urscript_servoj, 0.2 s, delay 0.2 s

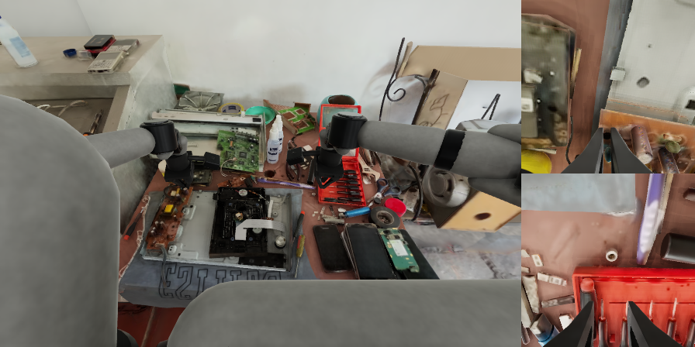R joints -51 36 -64 -101 -14 61 -69, 504 -125 59, 0 -1 -100, 99 -15 0, 21. L joints -46 52 -57 -94 -12 37 -66, 515 272 32, 0 1 -100, -99 -15 0, 5. Torso joints 520. Base. Camera 61 60 556, 69 -1 -72, -1 -100 1
servoj([-0.8915, 0.6283, -1.1119, -1.7601, -0.2444, 1.0565, -1.1968]) # right
rq_move(194) # right
servoj([-0.8025, 0.9020, -0.9947, -1.6335, -0.2147, 0.6417, -1.1509]) # left
rq_move(241) # left
set_torso([0.520])
set_base([0.000, 0.000, 0.0000])

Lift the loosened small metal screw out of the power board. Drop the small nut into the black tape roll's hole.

servoj([-0.8715, 0.5425, -1.1110, -1.6877, -0.2670, 1.0657, -1.1968]) # right
rq_move(189) # right
rq_move(255) # left
